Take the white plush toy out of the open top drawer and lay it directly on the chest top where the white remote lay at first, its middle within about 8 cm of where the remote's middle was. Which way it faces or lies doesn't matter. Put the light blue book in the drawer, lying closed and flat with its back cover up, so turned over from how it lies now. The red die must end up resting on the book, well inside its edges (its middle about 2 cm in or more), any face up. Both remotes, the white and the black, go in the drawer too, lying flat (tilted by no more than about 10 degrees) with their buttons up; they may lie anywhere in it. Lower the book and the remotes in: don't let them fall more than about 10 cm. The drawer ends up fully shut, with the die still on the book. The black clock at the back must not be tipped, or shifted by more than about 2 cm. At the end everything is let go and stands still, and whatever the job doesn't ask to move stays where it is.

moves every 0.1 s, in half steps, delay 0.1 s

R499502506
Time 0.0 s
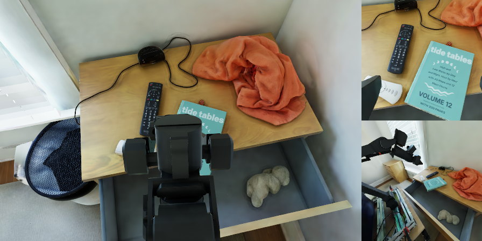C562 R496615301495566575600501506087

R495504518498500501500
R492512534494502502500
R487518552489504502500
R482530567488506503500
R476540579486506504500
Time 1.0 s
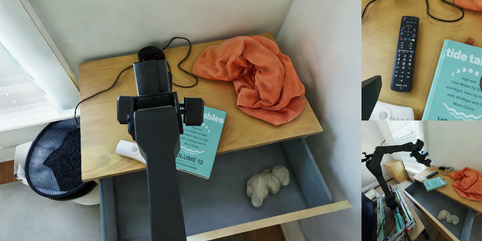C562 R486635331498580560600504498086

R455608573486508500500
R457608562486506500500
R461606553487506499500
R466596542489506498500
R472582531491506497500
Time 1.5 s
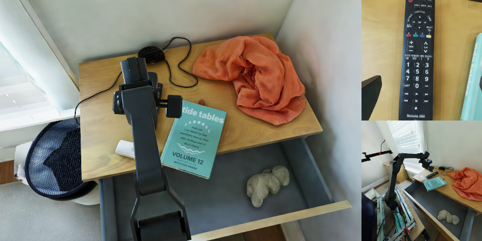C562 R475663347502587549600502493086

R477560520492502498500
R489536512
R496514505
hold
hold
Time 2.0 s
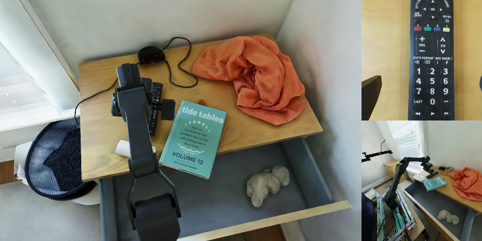C562 R471675350504590544600500491086

hold
R501494502
R501496502
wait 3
R501510504500500500485
R502520513500500500485
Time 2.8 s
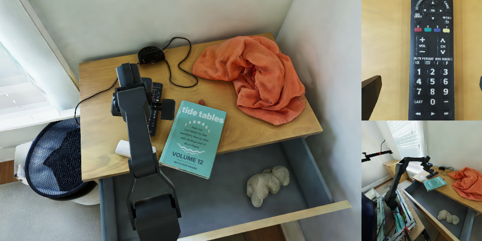C562 R471675350504589545600500491081

R503528515
R504528514500500500506
R502526513
R504528514
R503528515
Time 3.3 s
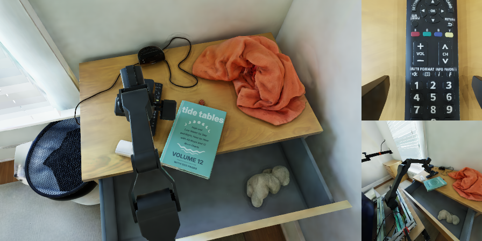C562 R472681354504589545600500490072

R503528515
R503516508500500500460
R501506502500500500460
R500502500500500500467
R500500500500500500480
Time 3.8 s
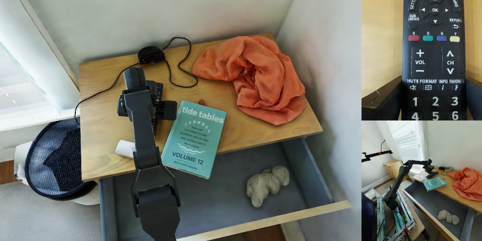C562 R472685356504589545600501490045

R500500500500500500481
R500500500500500500481
R501472497503498501490
R501442494
R503410483516490506490
R505394472528482513490
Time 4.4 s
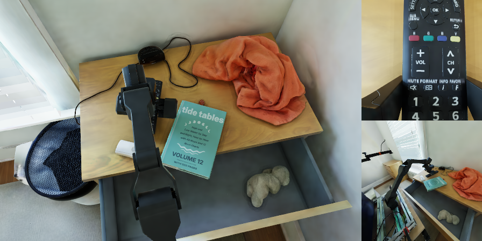C562 R473675354502588548600502493045

R505400453534478515490
R506414441533480514490
R505454461519488507490
R502484489507496503490
hold
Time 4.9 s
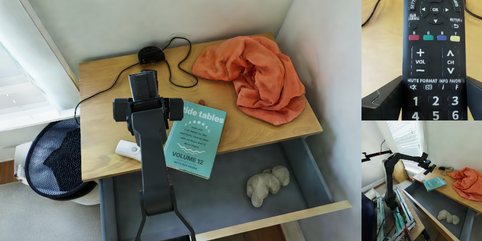C562 R474659345486576564599511508045

hold
hold
R499500491499498498490
R493502468494488492490
R485508435490478485490
R480514402487466477490
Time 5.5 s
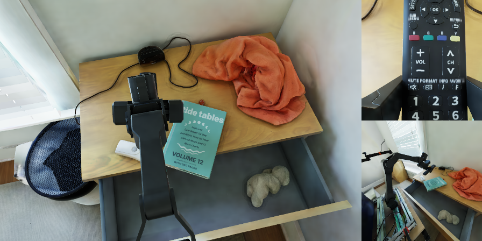C562 R473659341486578561599509512045

R480520374482458473490
R483526350480450470490
R489530334479446468490
R498538325477440470490
R509540323477438470490
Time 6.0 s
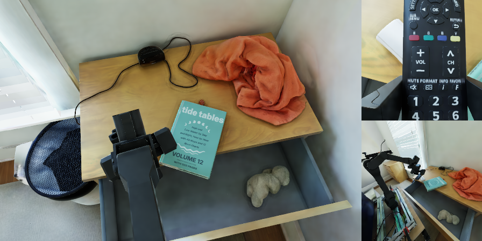C562 R469664306484590542586491551045

R518544329477440472490
R523544337479442476490
R527542357482448481490
R527536383484456484490
R524528414488466489490
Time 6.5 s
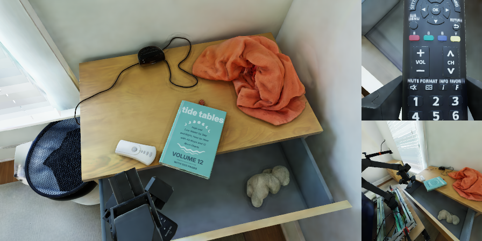C562 R475674264489598516545491589045

R515518447491480494490
R505506479496492498490
R499502496
hold
hold
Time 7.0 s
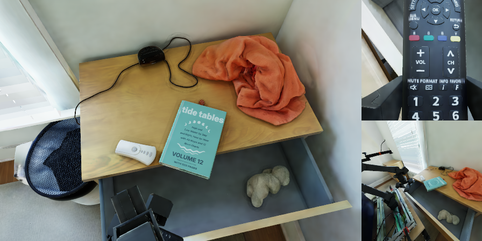C562 R477676257491599511537493593045

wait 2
R499502503
R495508511501502502490
R487518523502504503490
R482530534502508506490
R476540543502510506490
R474550547502510506490
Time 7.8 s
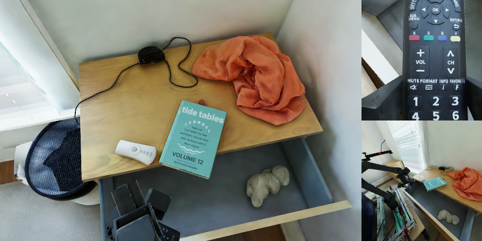C562 R474682263488599513541493591045

R470560552501512509490
R471570553502512511490
R472576552502512511490
R474584547502514511490
R476588540502514511490
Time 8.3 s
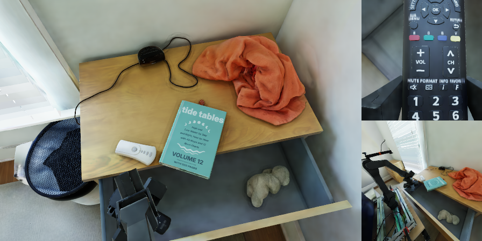C562 R467700276482597516551496586045

R480590535502514511490
R485590527502514511490
R489590519502512511490
R492586510501512512490
R496578505499512510490
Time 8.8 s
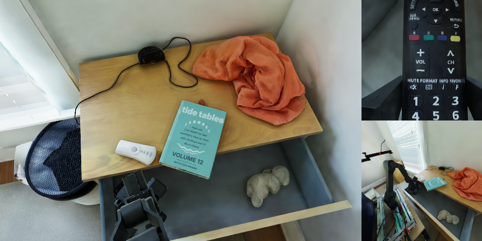C562 R463721281476595519560499580045

R497568499501510509490
R499558496502508506490
R501548494502506506490
R501534494501506504490
R501518497
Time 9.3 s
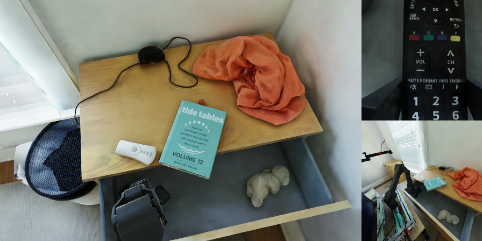C562 R463736281472593522566502575045

R499508498
hold
hold
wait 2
R500512500
R500524500
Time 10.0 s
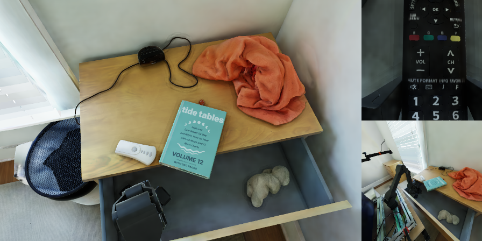C562 R463738280472593522567503574045

R501520502
R501510502500500500526
R500502500498500501526
R501500497498500501522
hold
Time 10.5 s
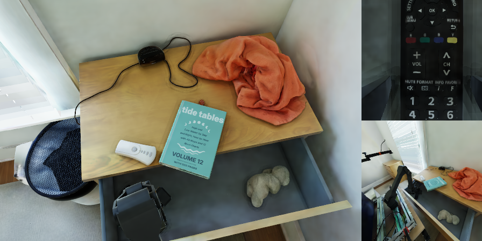C562 R463741280471593522568503574071

hold
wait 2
R503474498
R507446496
R506412498500500500509
R503394501499500498509
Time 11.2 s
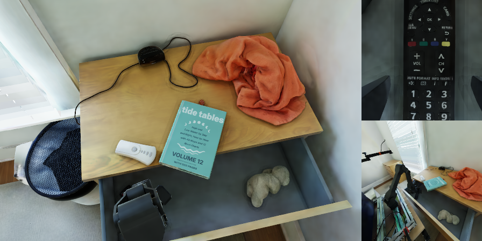C562 R464731280471593522567503574075

R497384509502500499505
R496384508
R494386509497496499500
R491386511494492499500
R489390512491478497500
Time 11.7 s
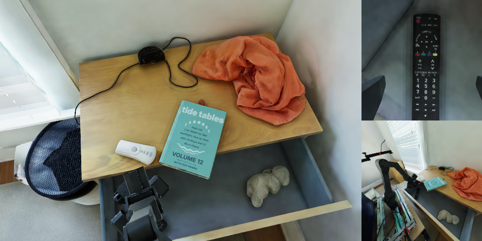C562 R462702283471594520565504576080

R491396511485468496500
R491392511482464495500
R489388512485464496500
R487386513485466496500
R487384513485466496500
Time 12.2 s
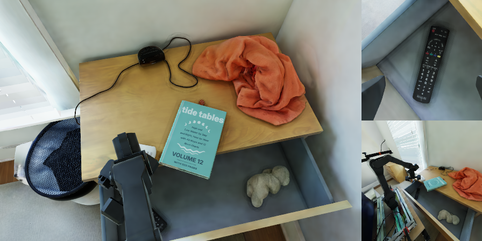C562 R460678286472596501544512589080

R493432507491480497500
R498478501497494499500
hold
hold
hold
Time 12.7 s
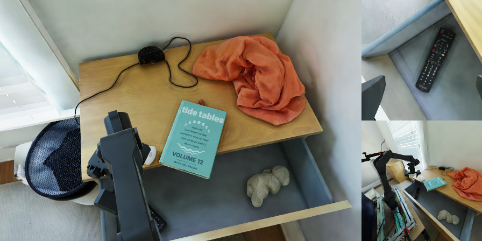C562 R459667287473596492533517593080

R506502537507498503500
R526512618522492504500
R553524676537488504500
R557524652533490502500
R532514573516496502500
R506504516
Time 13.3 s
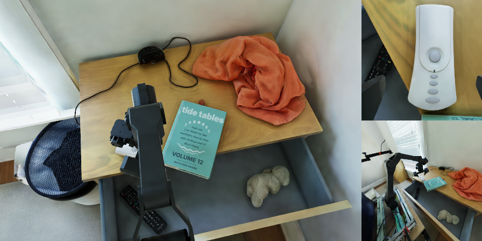C562 R468671315470595509527499596080

hold
hold
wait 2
R497512502500500500490
R491522504500500500490
R489528502
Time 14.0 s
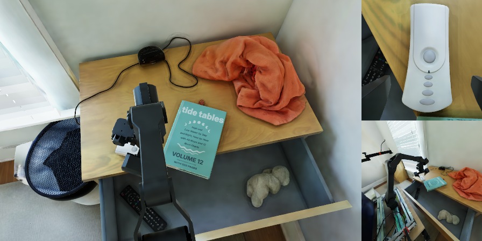C562 R467673316470595509527499596069

R489528502500502500500
R491528504
R491530504
R489528505
R489528505499502498500
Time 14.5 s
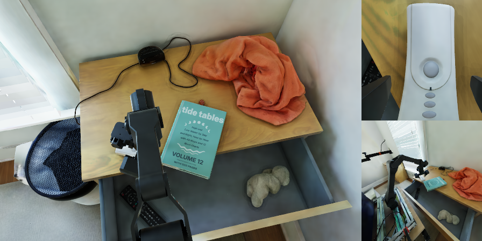C562 R464680316470595510527499596070

R491528504
R492528503500502500500
R494516502500502500460
R497508499500502500460
R500500500500500500470
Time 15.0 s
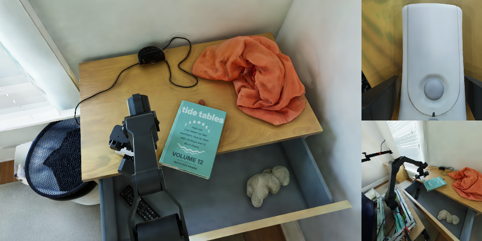C562 R462685317470595510529499596050

R502502499500500500481
R501500502500500500481
R500502500500500500481
R497488499506502501490
R494478494511506502490
R485464488522510504490
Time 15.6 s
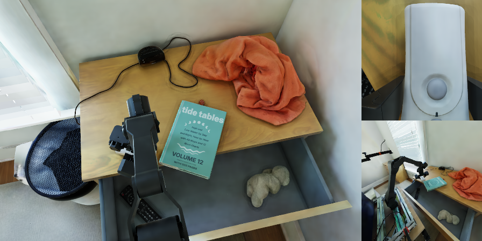C562 R462683316470594514530496595045

R478458481529512507490
R468448471532514508490
R459440465533514507490
R451436456532514508490
R448434451529514507490
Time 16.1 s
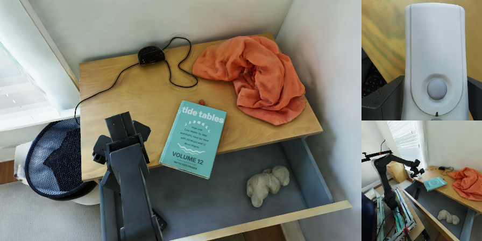C562 R454672310469587539540475588045

R466460470518508505490
R489486491506504501490
R504500502
hold
hold
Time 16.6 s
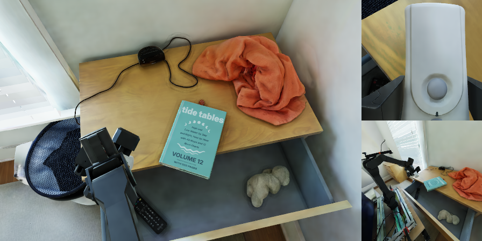C562 R449665305469582549546468583045

hold
R507510488497504499490
R524540457488516496490
R551574418476530490490
R569592391469538487490
R578590383471540486490
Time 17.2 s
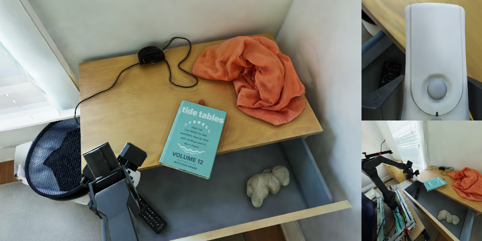C562 R457677291482589542557475578045

R572576396478534486490
R551548429488524489490
R522518471495510496490
R504500495
hold
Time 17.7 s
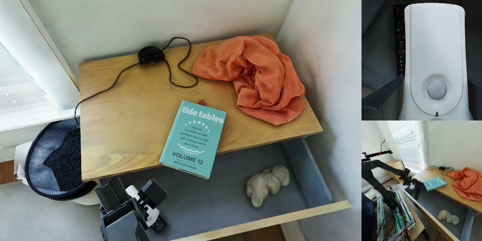C562 R468687276495594535569478569045

hold
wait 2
R503508505499502498490
R511526517498510501490
R520550530497520502490
R536574539495528503490
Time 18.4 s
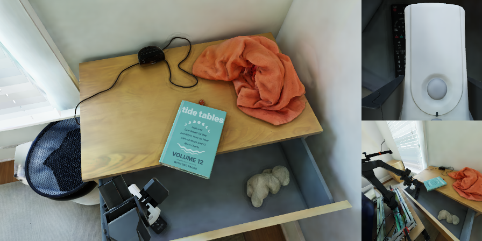C562 R469690278496594534571479567045

R550594539493534504490
R566610533494540506490
R572618521494542506490
R578618508494542506490
R578612494494540506490
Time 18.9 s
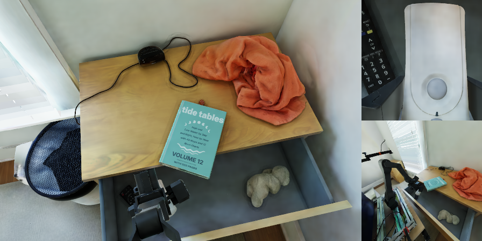C562 R484716286503596529590485541045

R571602481494538506490
R559586473494532506490
R544564475496524505490
R527538482498516501490
R510514493500506500490
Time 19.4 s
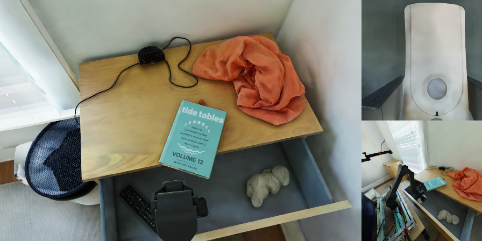C562 R498737281506597524598490516045

R503504498
hold
hold
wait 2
R499512498
R499524498
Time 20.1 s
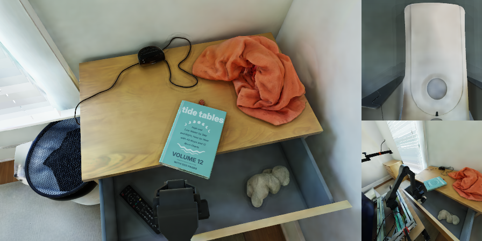C562 R499738280506597524599490514045

R499522503
R501510504500500500526
R499502503500500500526
R499500503500500500522
hold
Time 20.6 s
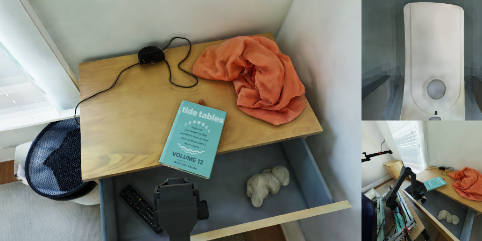C562 R499741280506597524599490514070

hold
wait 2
R500472493
R498446487
R500416476494500509515
R503398472487498521515
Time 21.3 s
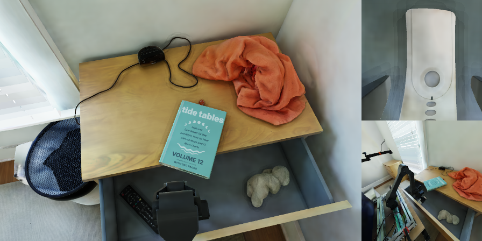C562 R499734279505597524599491514075

R510388472483496528507
R513388472481494529500
R522390478482494531500
R529392483481494532500
R539402486479494533500
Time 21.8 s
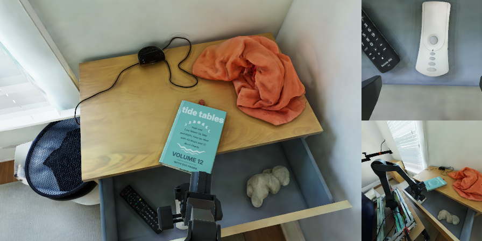C562 R502707273481598509597518517086

R544408490479494533500
R554420495482494534500
R561428498479496533500
R538460499487498521500
R514488503497498507500
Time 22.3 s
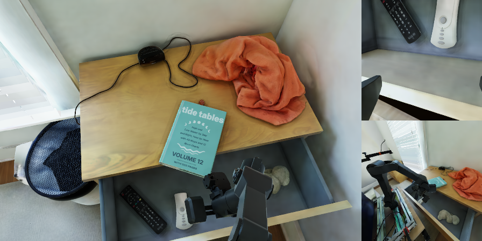C562 R515686272454589492587546516086

hold
hold
hold
hold
R511506509499504496500
R544522533497514488500
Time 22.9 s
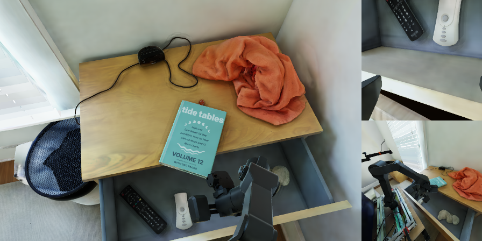C562 R516686272453588491587548515086

R586546560495526474500
R627568581495538465500
R651582589495548457500
R666590586497554456500
R664590573498554458500
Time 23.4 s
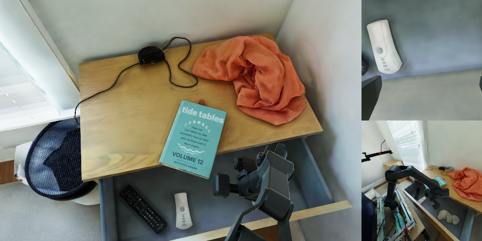C562 R546704291480598498596520482086

R648582555499550462500
R618566539502542470500
R572542521502526482500
R529516507502510492500
R507502503
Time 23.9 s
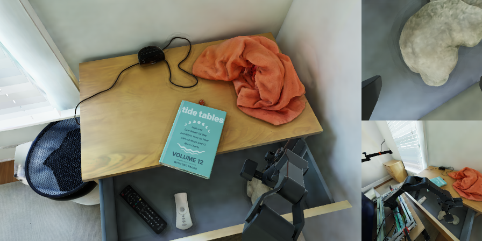C562 R570718298501600501589500454086

hold
hold
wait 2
R501512502498510501500
R505524504500518500500
R503522505500516500500
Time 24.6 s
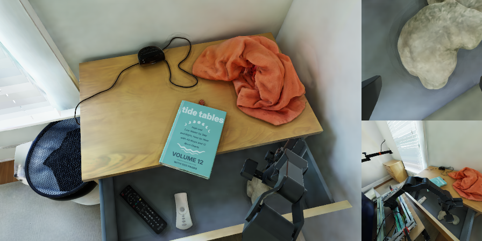C562 R571720299501600500586499449086

R503522505501516502500
R504524507501518502500
R502520506500516500500
R501522502500508500500
R502524503
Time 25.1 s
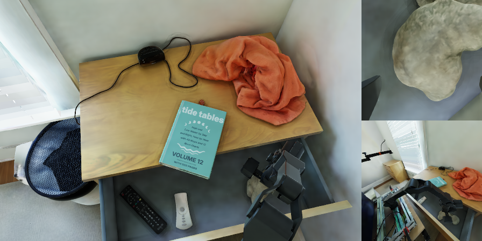C562 R571725300501600500579499439086

R500530500
R501530502
R501524502
R500526500
R501528502
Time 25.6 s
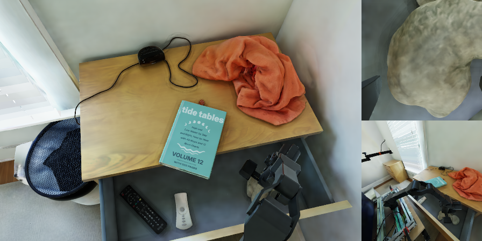C562 R571732300501600500579499439086

R501530502
R500530500
R501524502
R500514500500500500460
R501504502500500500460
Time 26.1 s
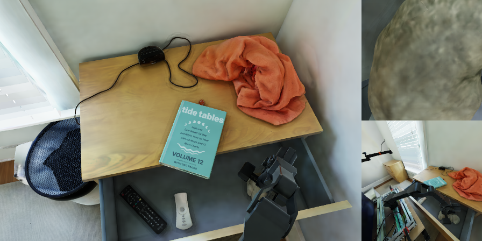C562 R571739300501600500579500439075

R501500502500500500460
R498500501500500500460
R498500501502500499460
R499502498500500500460
R499472498
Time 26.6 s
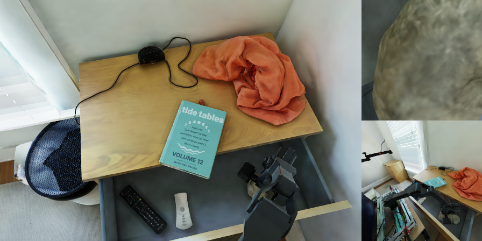C562 R571739300501600501579500439073

R500442500
R496408501502492496490
R492390498503482493490
R488382496506472491490
R485382496505466489490
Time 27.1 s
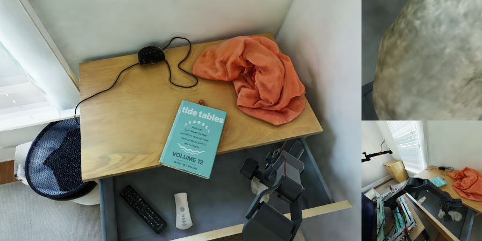C562 R570720300503600502584498446073

R481384493507464488490
R478382493507462488490
R471386493507462488490
R471384493507462488490
R464388490507462488490
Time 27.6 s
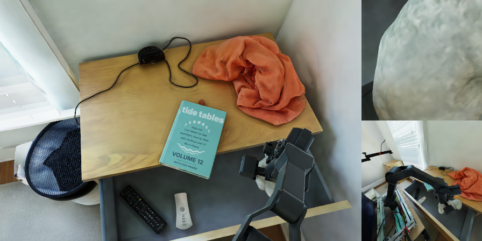C562 R565688299511599511597492478072

R463388491507462488490
R457390490507460488490
R454392490508460487490
R449396489508462487490
R447398485507462488490
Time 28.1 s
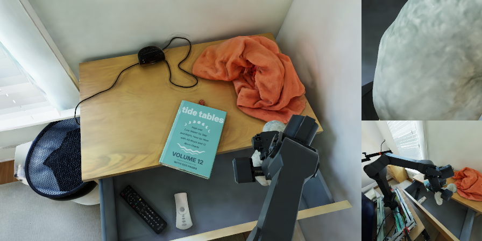C562 R556663296515597520598483507072

R442398486507460488490
R438400486507460488490
R434404484507462488490
R431406484507462488490
R459442489506476494490
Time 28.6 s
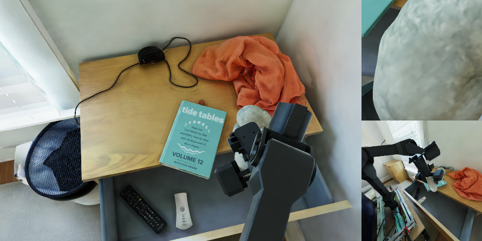C562 R541638293516594531588473538072

R486480497503492498490
hold
hold
hold
R491504508499494498490
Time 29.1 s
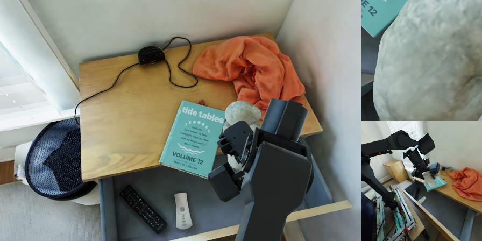C562 R538633292515593534585471544072

R472520531492478498490
R444540557485454496490
R413562578479434495490
R381580585474418493490
R355596583471408493490
